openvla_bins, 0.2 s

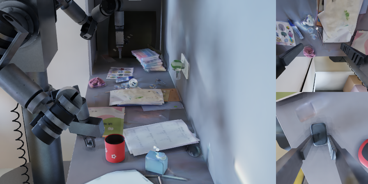R -210 228 1455, 8 77 63, 96 12 -26, 27. L -105 -224 1944, 0 92 40, 5 40 -92, 78. Camera 818, 0 -92 -40

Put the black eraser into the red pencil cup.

138 111 108 120 128 132 0 128 128 128 128 128 128 251
